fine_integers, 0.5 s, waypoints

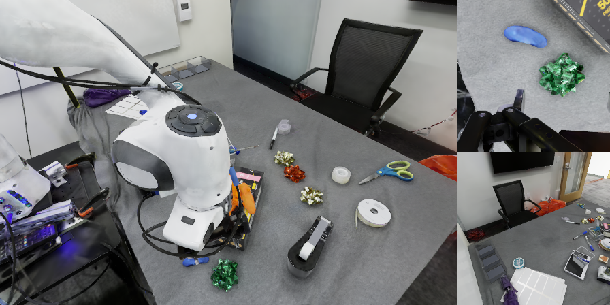R 357 -518 106, -1 -2 -100, 97 -25 -1, 88. Camera 255 -751 616, 41 63 -66, 81 -59 -5
35698,-51812,10591,24788,19200,-320,8757

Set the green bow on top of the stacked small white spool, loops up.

36244,-53299,8924,25215,18786,-17,8800
